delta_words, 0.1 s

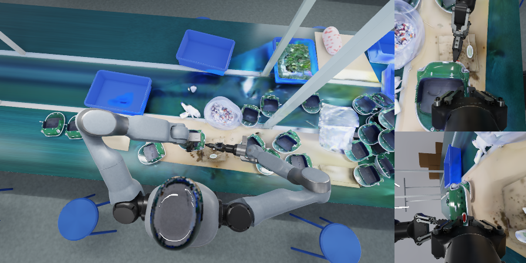R 72 1115 276, -93 28 22, 26 96 -11, 10. L -6 1101 253, 23 97 0, -4 1 -100, 12. Camera 1262, 1 95 31, 100 -1 0

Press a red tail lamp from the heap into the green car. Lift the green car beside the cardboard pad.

R left 6 tipaway 0 close 10 L right 2 up 1 near 1 tipaway 0 close 12
